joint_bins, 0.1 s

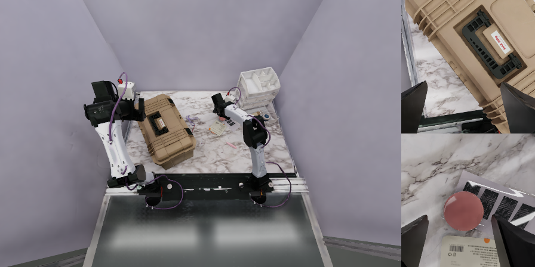R joints 26 126 101 -34 34 47, 500 -142 63, 61 -32 -72, -50 -87 -4, 75. L joints 17 80 118 -85 19 19, 269 339 371, 70 -12 -71, -17 -99 0, 86. Camera -173 42 953, 49 -2 -87, -2 -100 1

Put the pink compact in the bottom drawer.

128 128 127 128 128 128 222 128 128 128 128 128 128 255
